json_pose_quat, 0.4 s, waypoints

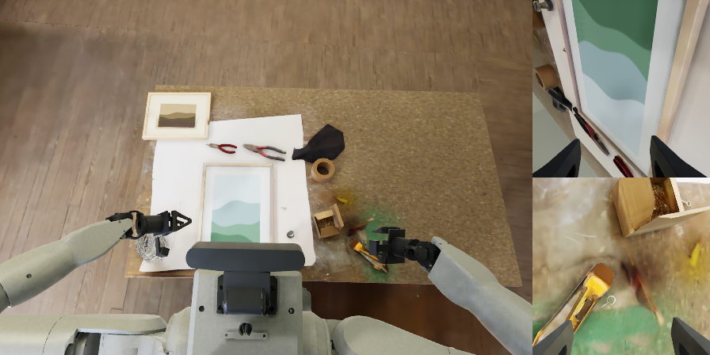R 295 -379 148, 28 45 -85, 95 0 31, 64. L 341 249 128, 22 -73 -65, -2 66 -75, 46. Camera 75 -28 1284, 35 1 -94, 4 -100 0
{"right": {"position": [0.295, -0.379, 0.148], "rotation": [0.056, -0.654, -0.704, -0.270], "gripper": 0.064}, "left": {"position": [0.341, 0.249, 0.128], "rotation": [0.099, -0.055, 0.907, -0.406], "gripper": 0.046}}

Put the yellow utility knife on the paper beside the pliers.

{"right": {"position": [0.237, -0.444, 0.111], "rotation": [0.084, -0.802, -0.538, -0.244], "gripper": 0.066}, "left": {"position": [0.340, 0.249, 0.128], "gripper": 0.047}}
